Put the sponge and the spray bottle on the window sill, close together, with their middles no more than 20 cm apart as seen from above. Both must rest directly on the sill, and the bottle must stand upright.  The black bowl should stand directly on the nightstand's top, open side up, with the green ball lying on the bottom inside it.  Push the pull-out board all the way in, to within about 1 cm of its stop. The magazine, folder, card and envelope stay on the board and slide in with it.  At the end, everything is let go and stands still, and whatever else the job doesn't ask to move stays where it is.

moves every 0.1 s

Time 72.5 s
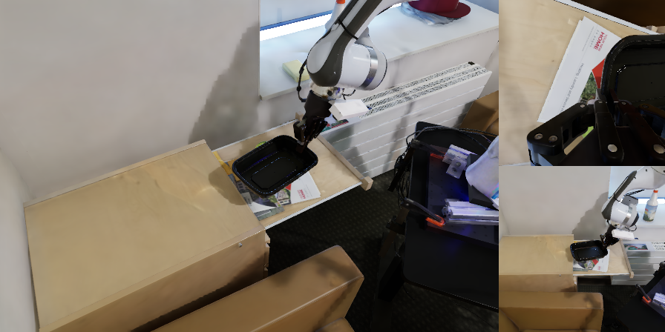C546 R537672430472593478428464440011e616522418

R426506459500509498490
R425508460500509498490
R424509461501510498490
R423509461501510498490
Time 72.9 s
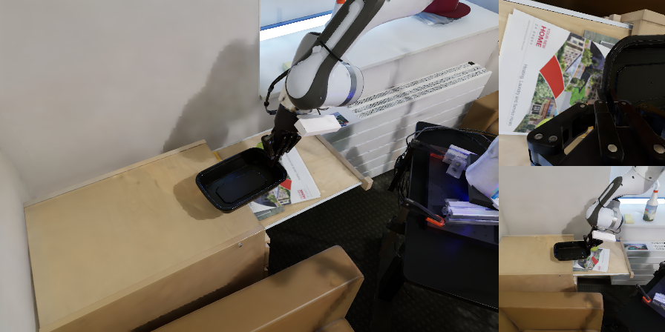C546 R516672416471593479424464446011e607527411

R422509461501510498490
R424512461501509498490
R426515462501508498490
R445527473500506497490
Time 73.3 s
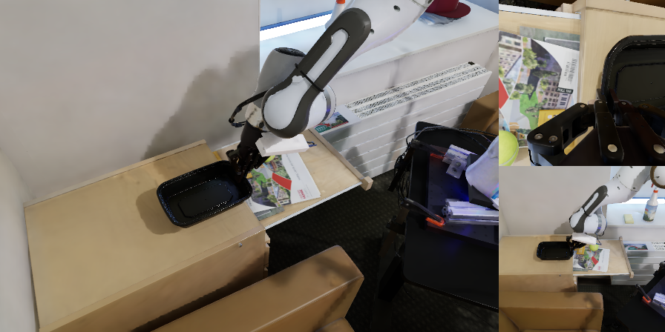C546 R494673403468593483420464453011e597536402

R462538484500504497490
R480540495500502497490
R490536503501501497490
R493523504
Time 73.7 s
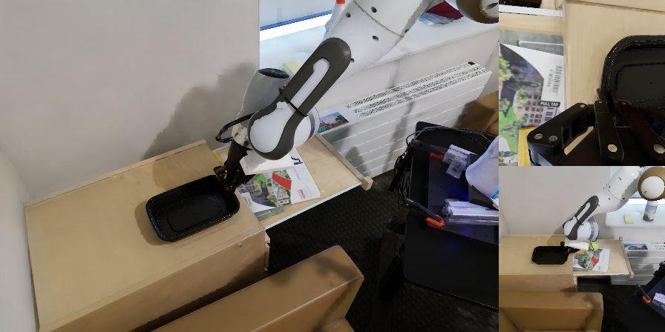C546 R489683400469594483418465455011e591545399

R494511503
R495504502
R498506501
R499506501
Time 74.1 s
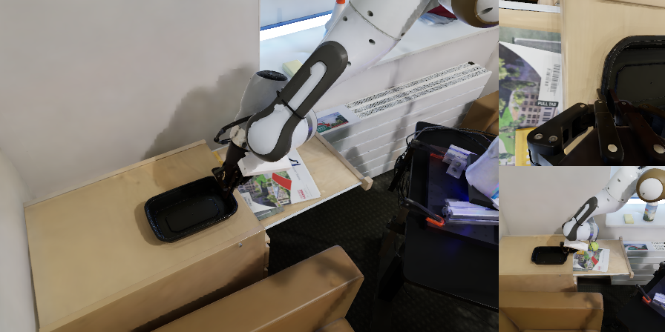C546 R487684400469593483418464455011e590547399

R499505501
R499505501
R500505501
R501505501
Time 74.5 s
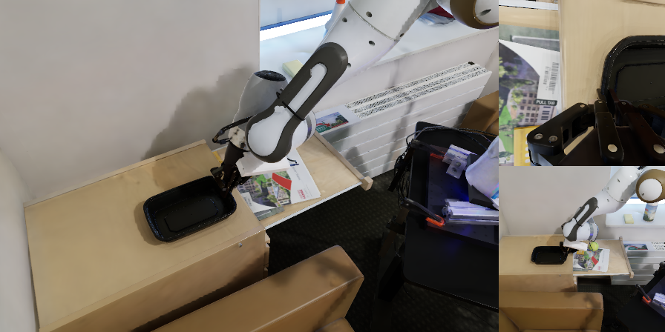C546 R487684400469594484418465455011e590547399

R502505500
R503505500
R503505500
R503505500
R503505500
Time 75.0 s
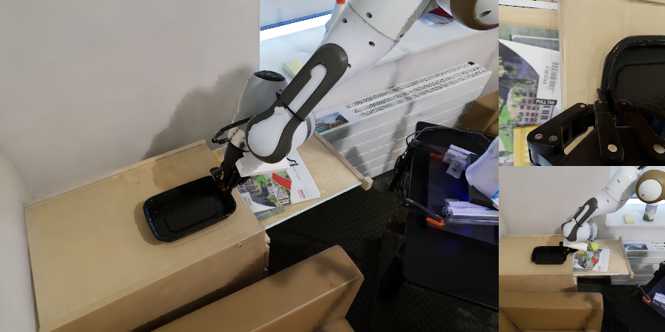C546 R487684401469594484418465455011e590547399

R503505500499500499535
R503505500499500499535
R503505500499500499535
R501500499499500499525
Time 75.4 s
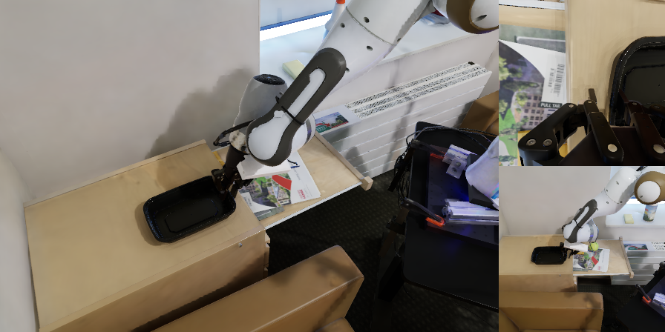C546 R488687401470594484417467455036e589548399

R504482500499500500514
R509468501
R519452512500500499500
R531440523501500497500
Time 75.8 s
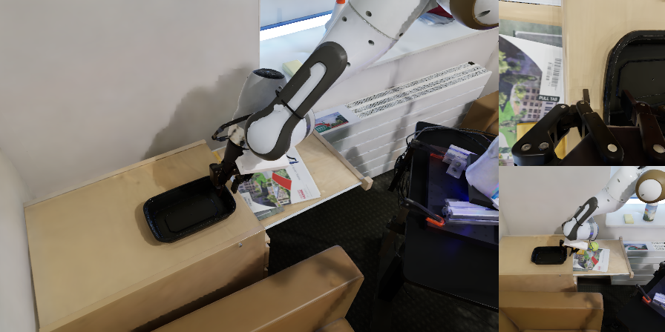C546 R487682403470594485417466455046e591546400

R544445544503499492515
R552453558505500488515
R557464568507500485523
R557472571508500484513
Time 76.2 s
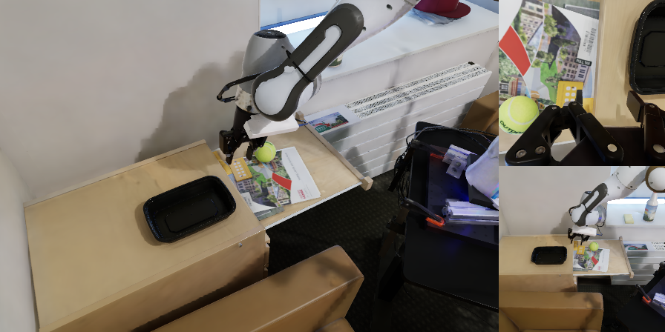C546 R497670423481598490414478453065e597536402

R554480569508500485521
R551484567507500485514
R544501555506500487517
R536515545505500489509
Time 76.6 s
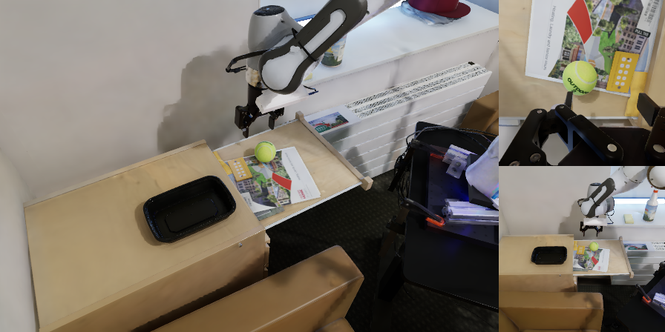C546 R511668446496600499412496452086e599534405

R522523524502500494506
R511528509501500497500
R503520499
R496510496
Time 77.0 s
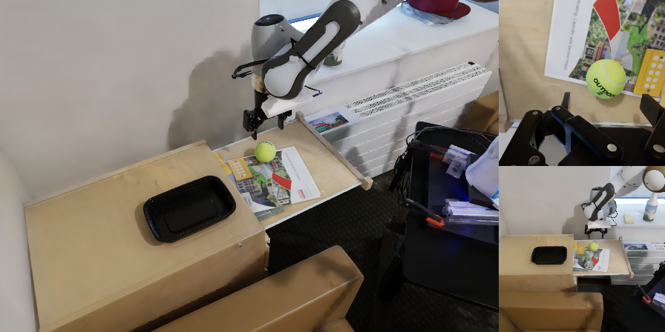C546 R517676450503600500412502453088e597537406

R493502496
R492497496500499503500
R493496496499499503500
R494497496499499503500
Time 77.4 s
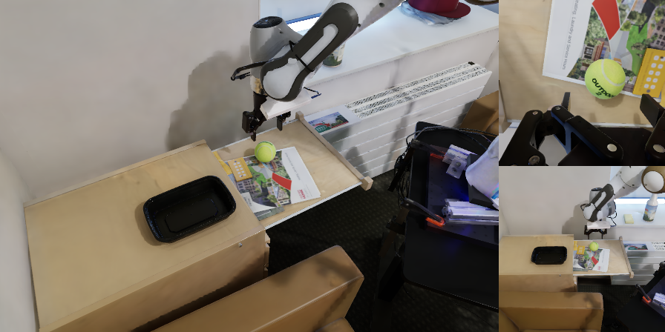C546 R516677450502600500412502453088e596538406

R495497496
R498498498
R500498499
R501497499
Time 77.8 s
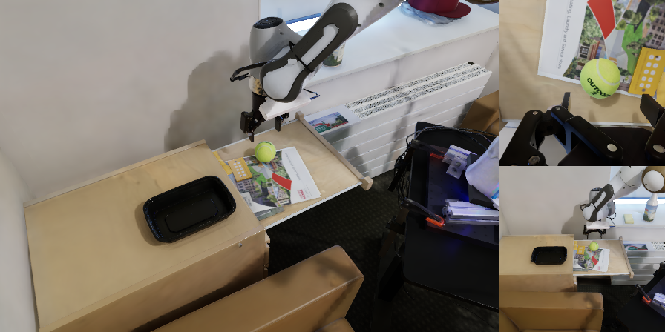C546 R515677450500600500412501453088e596538406

R502497499
R502497498
R502498498
R503499498
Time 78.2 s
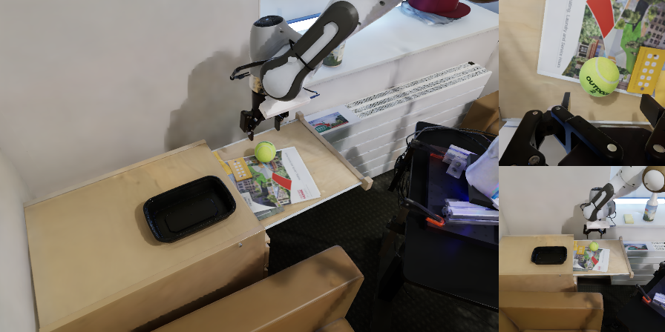C546 R514676450500600500412500452088e597538407

R503500498
R504500498
R503500499
R502500499
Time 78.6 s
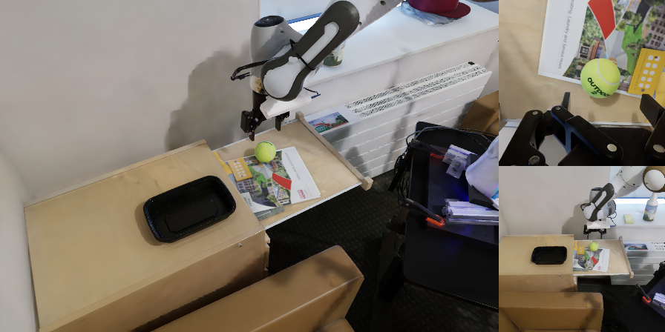C546 R515676450500600500412500452088e597537407

hold
hold
hold
hold
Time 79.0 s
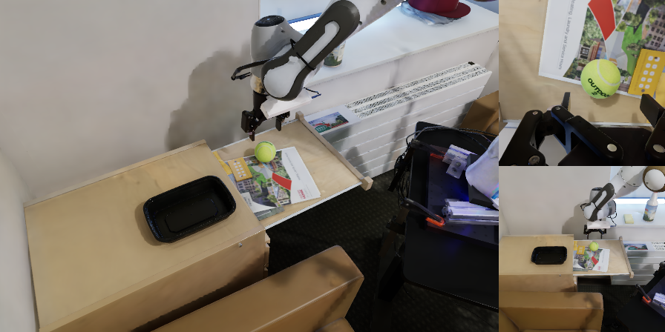C546 R515676450500600500412500452088e597537407

R500512498
R500524496
R499542497
R498557500
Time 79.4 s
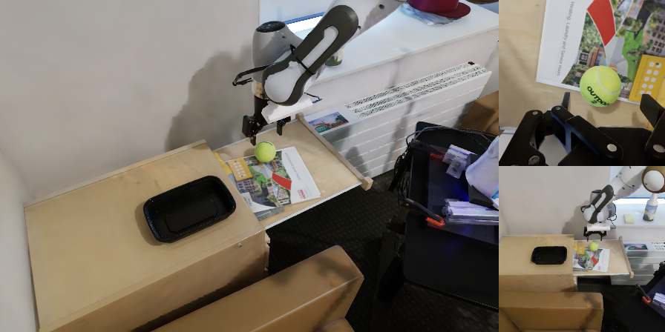C546 R516681447500600498412499452088e596539407

R497557504
R494550506
R490533507
R487519507
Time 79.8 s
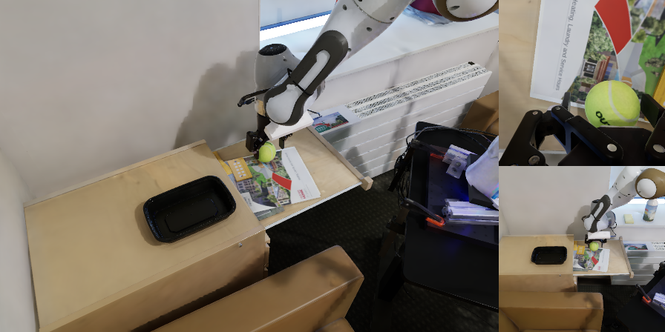C546 R519693447501600499412501452088e591546408

R487510506
R488506505
R491506504
R495506503
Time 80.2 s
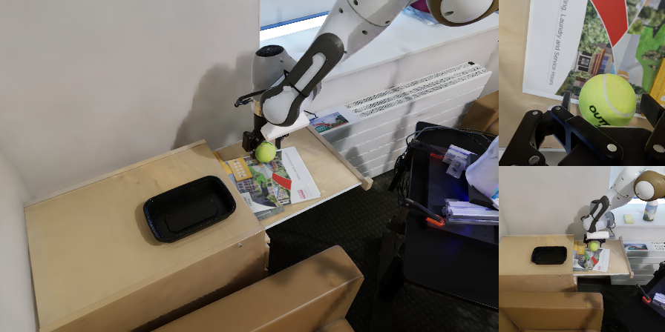C546 R516694448500600499412500452088e590548409

R498505501
R500503500
hold
hold
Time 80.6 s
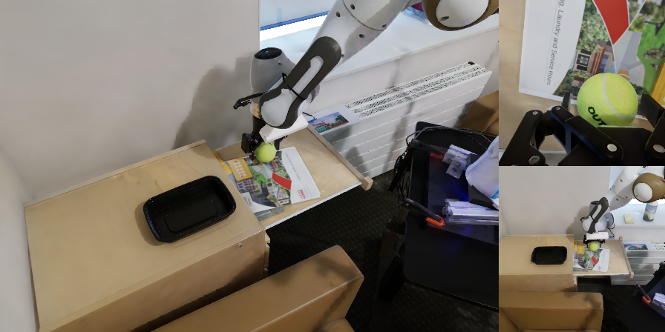C546 R515695449500600500412500452088e590549409

R501498499
R501498499
R501498499
R501498499
R501498499
R501498499
R501498499
R501498499500500500460
R501498499500500500460
R501498499500500500460
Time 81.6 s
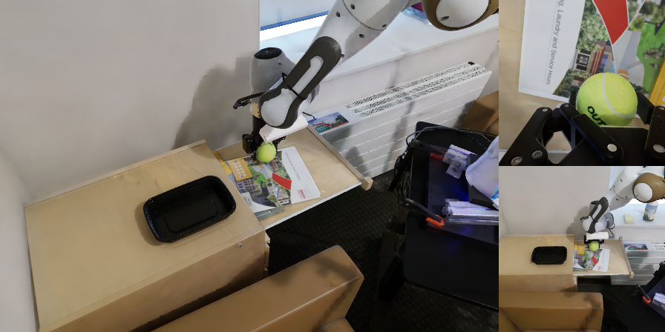C546 R515695449500600500412500452070e590549409

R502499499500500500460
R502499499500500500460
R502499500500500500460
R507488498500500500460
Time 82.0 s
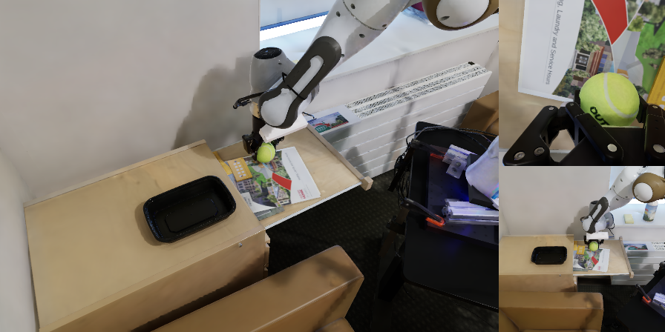C546 R515695449500600500412500452065e590549409

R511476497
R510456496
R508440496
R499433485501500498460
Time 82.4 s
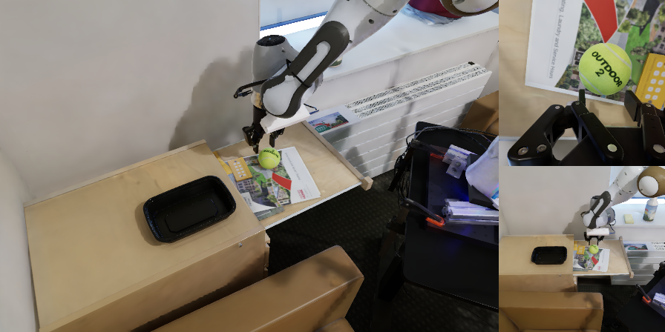C546 R514684448498600499412497452051e594542407

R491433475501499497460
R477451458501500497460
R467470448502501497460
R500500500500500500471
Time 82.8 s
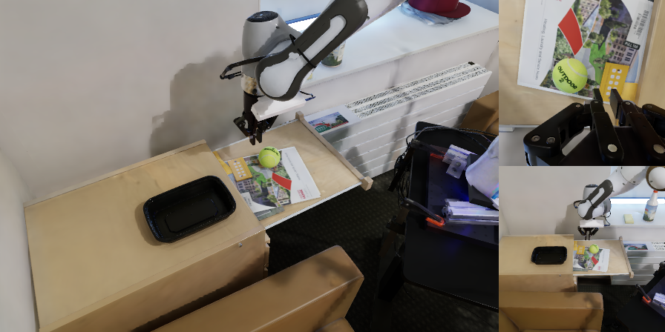C546 R507668435497600497413495451013e599534403

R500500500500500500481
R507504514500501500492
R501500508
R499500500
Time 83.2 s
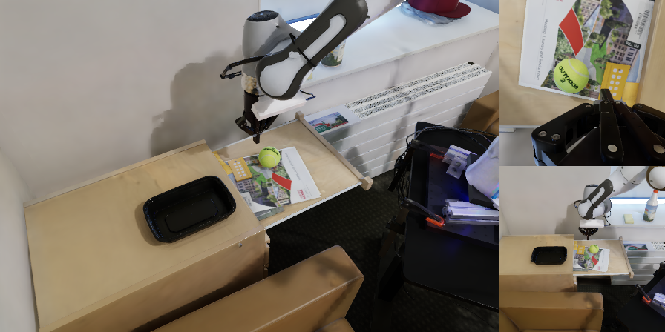C546 R508669437497600497412496452000e599534403

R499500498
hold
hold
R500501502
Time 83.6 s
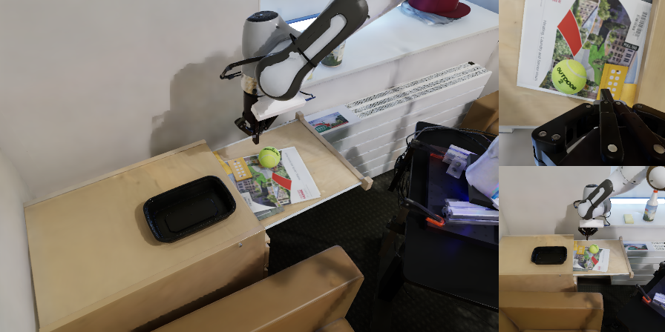C546 R508669436497600496413495451000e599534403

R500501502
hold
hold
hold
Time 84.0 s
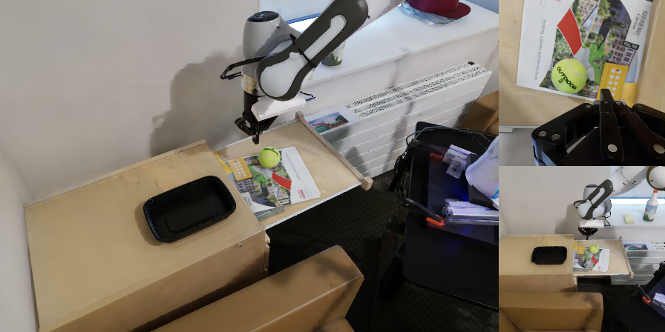C546 R508669437496600497413495452000e599534403

hold
hold
R507502504501500499540
R513504508502500498540
R519507512502500498540
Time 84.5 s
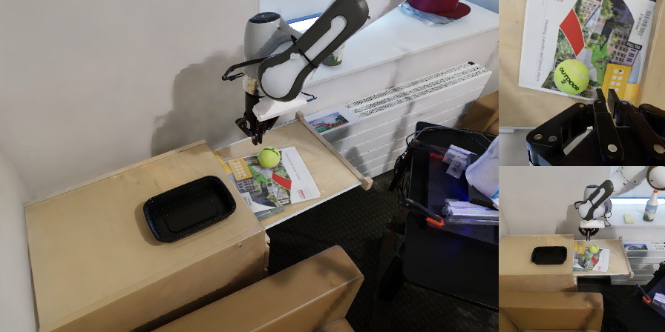C546 R509670437497600497412496452018e599534403

R523509514503500498540
R523513515503500498540
R523516514503500498540
R518522511502500498540
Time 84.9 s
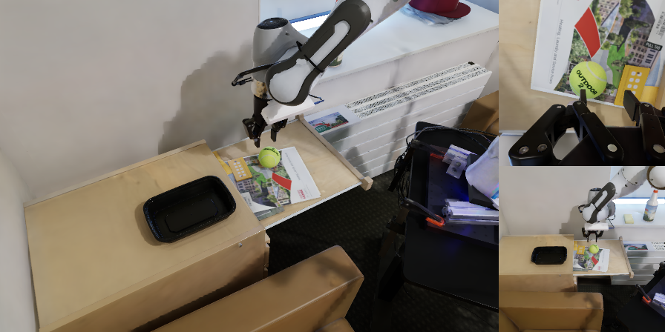C546 R516674440498600499412498453057e599534404

R513528510502499498535
R506534508502499499525
R501539506502499499515
R498541504501499500506
